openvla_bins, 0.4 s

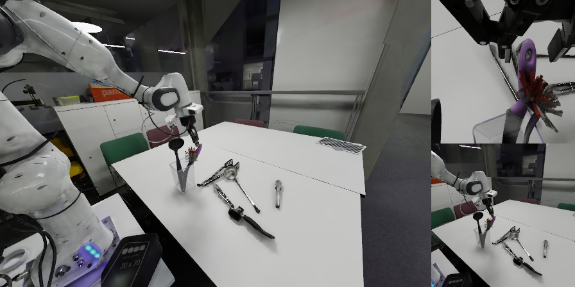R -105 -4 754, 22 83 51, 40 40 -82, 49. Camera 586, -6 -91 -41

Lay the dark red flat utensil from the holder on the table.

128 128 128 128 128 128 144
